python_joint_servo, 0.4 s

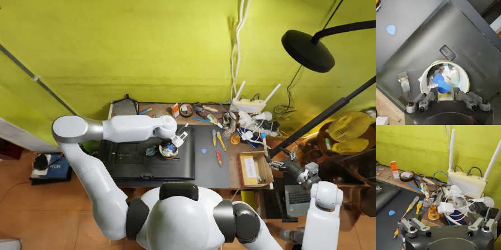R joints -131 49 110 123 51 -36 -56, 301 -435 277, 75 33 -58, 41 -91 2, 90. L joints -50 -56 88 -115 -19 31 65, 368 83 148, 3 4 -100, -73 68 0, 26. Camera 8 -16 1235, 41 -1 -91, 1 -100 1
right.servo_j([-2.280, 0.862, 1.918, 2.146, 0.883, -0.620, -0.976])
right.gripper.move(0.090)
left.servo_j([-0.873, -0.977, 1.542, -2.008, -0.323, 0.548, 1.142])
left.gripper.move(0.026)

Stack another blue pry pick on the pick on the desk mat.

left.servo_j([-0.821, -1.311, 1.473, -1.784, -0.224, 0.145, 1.162])
left.gripper.move(0.024)
